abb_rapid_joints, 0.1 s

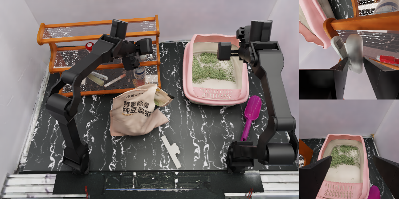R joints -1 69 74 -44 0 0, 353 -313 292, 78 -2 -62, -2 -100 0, 86. L joints -24 103 86 -23 14 156, 451 57 202, 57 -52 -63, 28 85 -44, 27. Camera -270 -11 951, 53 4 -85, 0 -100 -4
T_ROB_R: MoveAbsJ [-1.4,69.0,74.5,-43.7,-0.1,-0.2], vmax, fine, tool0;
T_ROB_R: g_MoveTo 86.0;
T_ROB_L: MoveAbsJ [-24.2,103.4,86.4,-23.4,13.7,156.4], vmax, fine, tool0;
T_ROB_L: g_MoveTo 26.8;

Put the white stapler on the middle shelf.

T_ROB_L: MoveAbsJ [-24.5,105.6,89.0,-24.4,13.6,156.6], vmax, fine, tool0;
T_ROB_L: g_MoveTo 19.4;
